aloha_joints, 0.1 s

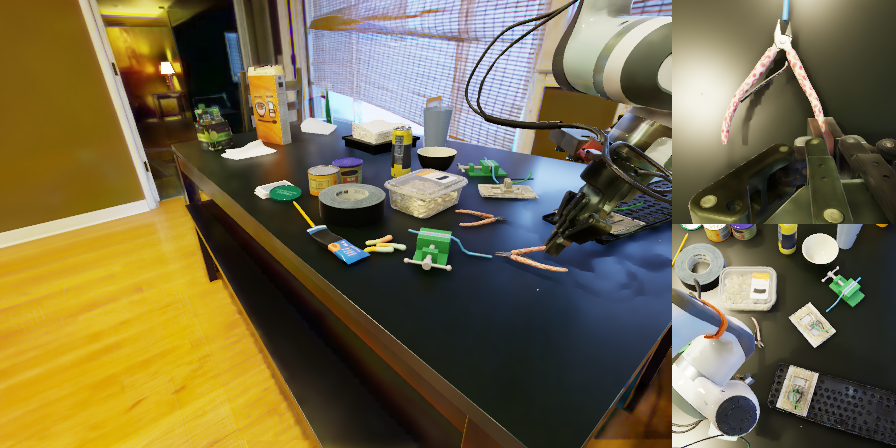R joints 11 19 -22 -158 120 154 20, 317 -60 26, 32 23 -92, 55 -83 -2, 7. Camera 165 514 327, 71 -54 -45, -62 -78 -5
[0.197, 0.326, -0.378, -2.757, 2.090, 2.687, 0.345, 0.08]

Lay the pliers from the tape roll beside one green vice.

[0.205, 0.352, -0.364, -2.731, 2.076, 2.707, 0.384, 0.00]
